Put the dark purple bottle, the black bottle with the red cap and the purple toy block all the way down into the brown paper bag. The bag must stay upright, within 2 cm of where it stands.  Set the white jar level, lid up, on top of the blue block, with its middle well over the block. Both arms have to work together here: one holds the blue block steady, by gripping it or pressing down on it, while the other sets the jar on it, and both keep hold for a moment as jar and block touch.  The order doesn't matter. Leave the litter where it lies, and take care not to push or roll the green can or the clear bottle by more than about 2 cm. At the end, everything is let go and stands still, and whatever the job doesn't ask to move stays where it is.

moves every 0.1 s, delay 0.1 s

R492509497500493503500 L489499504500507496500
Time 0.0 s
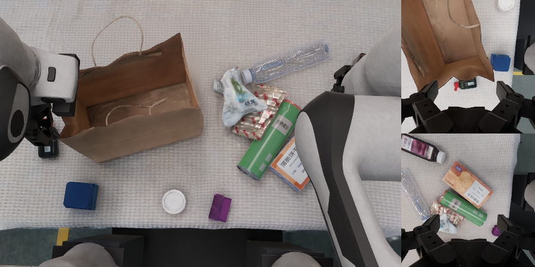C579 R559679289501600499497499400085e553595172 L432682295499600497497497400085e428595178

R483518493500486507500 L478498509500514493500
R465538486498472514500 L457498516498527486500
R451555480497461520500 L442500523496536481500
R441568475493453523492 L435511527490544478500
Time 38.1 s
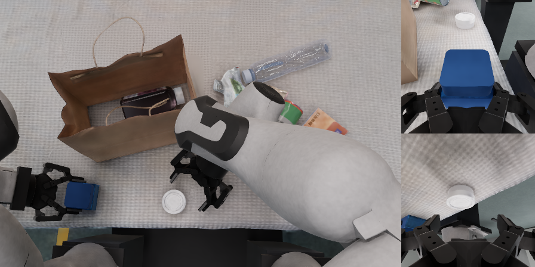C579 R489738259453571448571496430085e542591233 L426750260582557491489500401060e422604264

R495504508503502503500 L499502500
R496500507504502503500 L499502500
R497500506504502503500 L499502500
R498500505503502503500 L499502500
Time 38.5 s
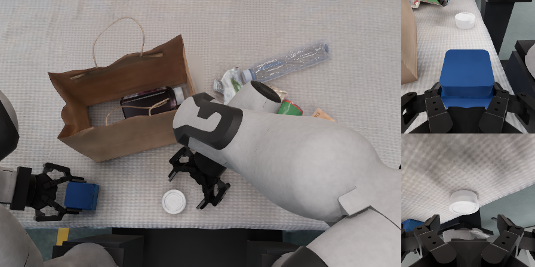C579 R488740261452571448571496429085e541593237 L426750260582557491489500401060e422604264

R499500503503501502500 L499502500
L499502500
L499502500
R501500498 L499502500
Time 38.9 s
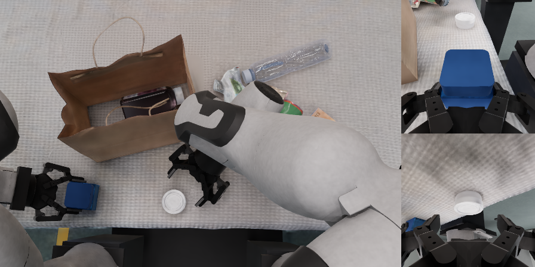C579 R488740262449571451570500428085e541593237 L426750260582557491489500401060e422604264

R501500497 L499502500
R501500497 L499502500
R501499498 L499502500
L499502500
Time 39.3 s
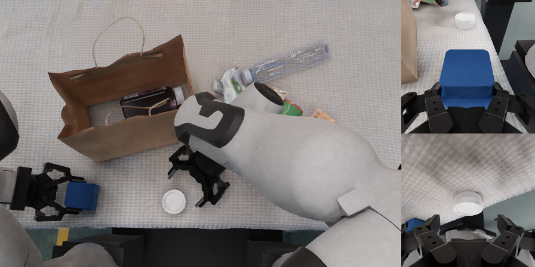C579 R488741262450571451570500428085e541593237 L426750260582557491489500401060e422604264

L499502500
R500498501 L499502500
R500498500 L499502500
R495505496 L499502500
R491512491 L499502500
R485520485 L499502500
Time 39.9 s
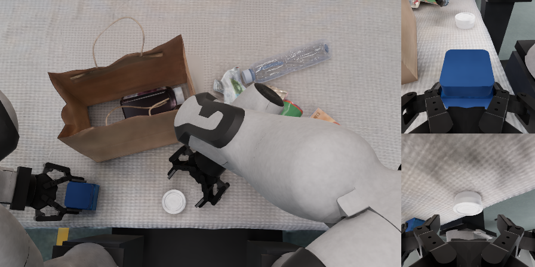C579 R488741262450571451570500428085e541593237 L426750260582557491489500401060e422604264

R482528480 L499502500
R482530481 L499502500
R485530484498498499500 L499502500
R490524491497499499500 L499502500
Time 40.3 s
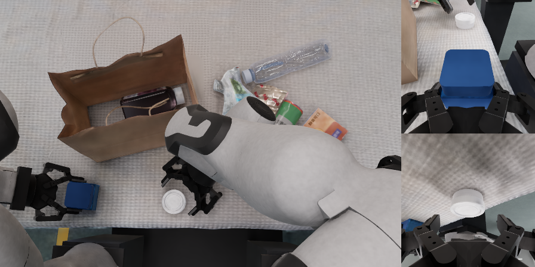C579 R483745256449572453569502428085e538594238 L426750260582557491489500401060e422604264

R492518497 L499502500
R493512502 L499502500
R492510504 L499502500
R492509504 L499502500
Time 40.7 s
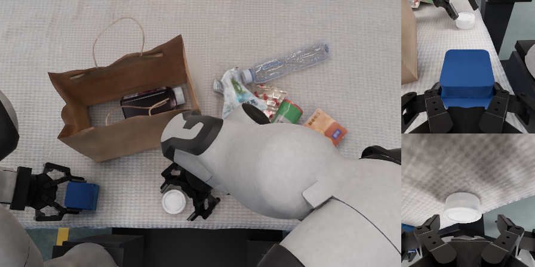C579 R483748254450572452570500428085e536595240 L426750260582557491489500401060e422604264

R493509503 L499502500
R494509502498500501460 L499502500
R496508501499500500460 L499502500
R498506500499500500460 L499502500
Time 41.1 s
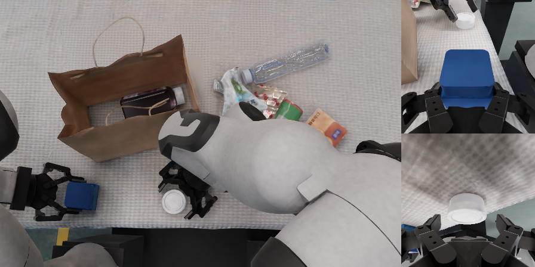C579 R481748255450572452570500428083e535596242 L426750260582557491489500401060e422604264

R500503500499500500460 L498502500
R501501501500500500460 L498502500
R502502500500500500460 L498502500
R502501500500500500460 L498502500
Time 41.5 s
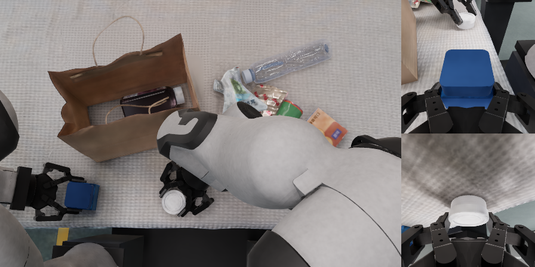C579 R481749255450571451570500428054e534597243 L426750260582557491489500401060e422604264

R502501500 L498502500
R502501500 L498502500
R502501500 L498502500
R502501500 L498502500
R502501500 L498502500
R502501500 L498502500
R502491500 L498502500
R502481500 L498502500
R490463501500506500490 L498502500
R478445502500512500490 L498502500
R453437503500524500490 L498502500
R433435501500533500490 L498502500
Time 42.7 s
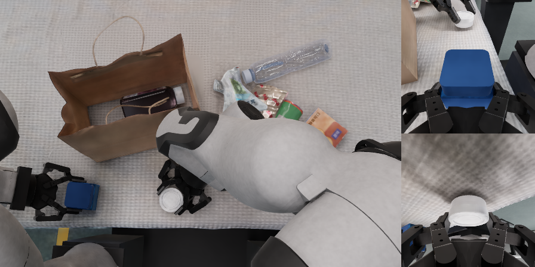C579 R477746257446571454564500423054e535596240 L426750260582557491489500401060e422604264

R424442496501538499490 L498502500
R423451491500539498490 L498502500
R422462491500536498490 L498502500
R419469496499533499490 L498502500
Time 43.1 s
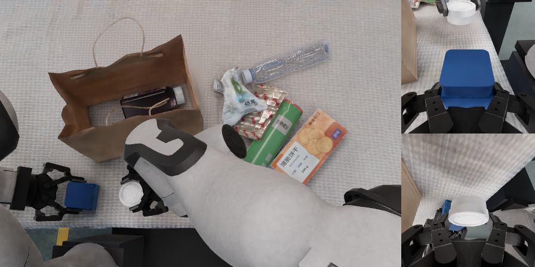C579 R454734259433571480530501405054e534592229 L426750260582557491489500401060e422604264

R421479501498526500490 L498502500
R424491505498520501490 L498502500
R440500506498513501490 L498502500
R455506507499507501490 L498502500
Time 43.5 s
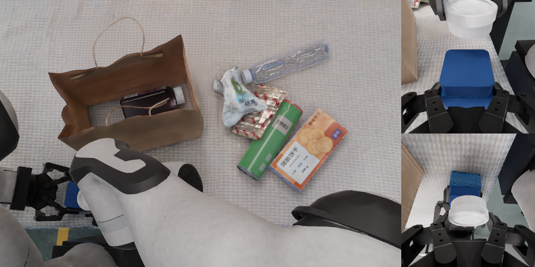C579 R433729258430572498503501400054e527594227 L426750260582557491489500401060e422604264

R472503507499504501490 L498502500
R484496506 L498502500
R490488503 L498502500
R492482501503500502490 L498502500
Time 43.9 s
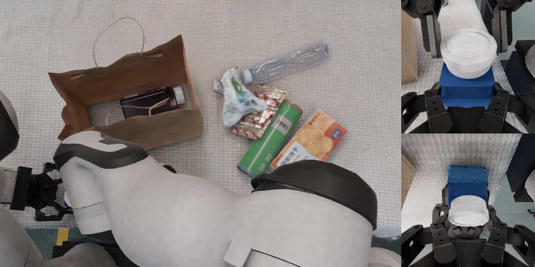C579 R425734260431572499499498400054e520599234 L426750260582557491489500401060e422604264

R493482499503500502490 L498502500
R493482499503500502490 L498502500
R494482499 L498502500
R497484499 L498502500
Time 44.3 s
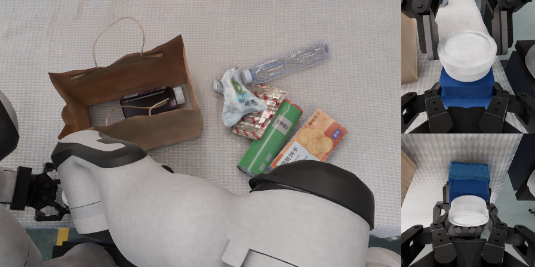C579 R424734260431572500499499400054e520599234 L426750260582557491489500401060e422604264

R500487499 L498502500
R502491500 L498502500
R504497499 L498502500
R505501498 L498502500
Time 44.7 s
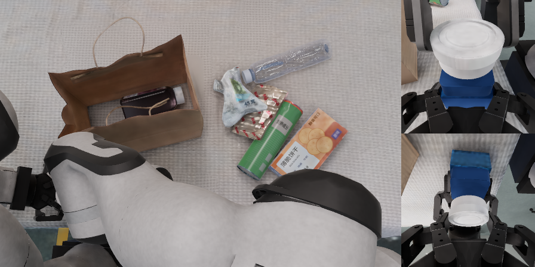C579 R422729261430571502499501400054e521598232 L426750260582557491489500401060e422604264

R505503498 L498502500
R502503498 L498502500
L498502500
R498500500 L498502500
